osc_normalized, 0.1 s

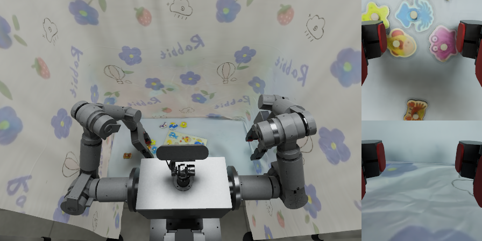R 313 -425 156, 2 1 -100, 100 3 2, 106. L 369 234 50, 1 -15 -99, -99 -17 2, 106. Camera -193 -5 1245, 55 1 -83, -1 -100 -2

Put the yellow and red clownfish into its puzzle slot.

[0.000, 0.000, 0.000, 0.000, 0.000, 0.000, -1.00, 0.033, 0.013, 0.013, -0.014, -0.027, -0.018, -1.00]
